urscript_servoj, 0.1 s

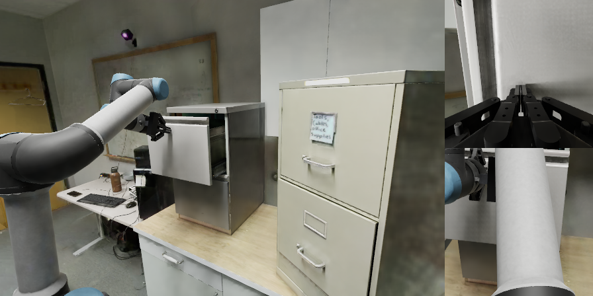R joints -166 -85 62 43 103 -85, 551 223 589, 94 1 -33, -33 0 -94, 1. Camera -183 -561 739, 81 54 -23, 54 -84 -4
servoj([-2.8906, -1.4840, 1.0808, 0.7510, 1.7940, -1.4911])
rq_move(251)

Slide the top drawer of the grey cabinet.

servoj([-2.9078, -1.4293, 1.0153, 0.7571, 1.7800, -1.4979])
rq_move(255)
